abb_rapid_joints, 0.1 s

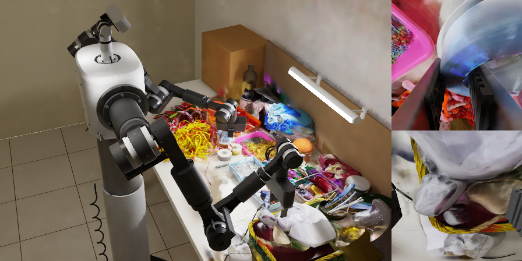R joints -69 75 101 -109 13 130 -5, 489 -435 162, 4 -1 -100, -3 -100 0, 80. L joints -123 -103 149 -60 2 100 65, 605 198 56, 23 40 -89, -87 49 0, 18. Camera -253 -1453 1342, 31 77 -56, 93 -37 0
T_ROB_R: MoveAbsJ [-68.8,74.8,101.3,-108.5,12.9,129.7,-5.5], vmax, fine, tool0;
T_ROB_R: g_MoveTo 80.0;
T_ROB_L: MoveAbsJ [-123.4,-102.7,149.0,-59.8,2.3,100.3,64.9], vmax, fine, tool0;
T_ROB_L: g_MoveTo 17.7;

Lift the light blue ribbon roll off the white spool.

T_ROB_R: MoveAbsJ [-68.5,74.7,101.3,-108.2,12.9,129.7,-5.6], vmax, fine, tool0;
T_ROB_L: MoveAbsJ [-123.3,-102.5,149.1,-60.0,2.2,100.3,64.7], vmax, fine, tool0;
T_ROB_L: g_MoveTo 6.8;
